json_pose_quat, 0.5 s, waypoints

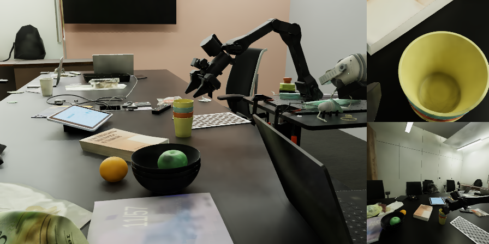R 546 80 168, 72 10 -69, 14 -99 0, 85. Camera 839 1375 400, -19 -95 -25, -98 20 0
{"arm": {"position": [0.546, 0.080, 0.168], "rotation": [0.028, -0.917, -0.063, -0.393], "gripper": 0.085}}

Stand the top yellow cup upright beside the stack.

{"arm": {"position": [0.581, 0.081, 0.139], "rotation": [0.028, -0.916, -0.063, -0.395]}}
